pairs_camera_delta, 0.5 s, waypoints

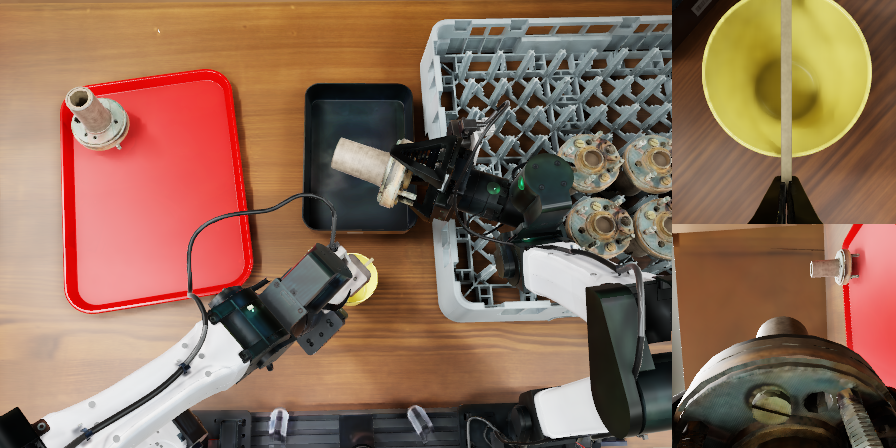R 81 -74 755, -95 -30 11, 0 33 94, 93. L -19 115 821, 29 2 96, 67 71 -22, 4. Camera 909, 0 -30 -95

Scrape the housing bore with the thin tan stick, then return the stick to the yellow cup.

R: position x=+0 y=+0 z=+0 rotation rx=-0.1 ry=+0.0 rz=-0.1 grip=-41 | L: position x=+2 y=-4 z=-2 rotation rx=+0.4 ry=+0.5 rz=-0.2 grip=-4
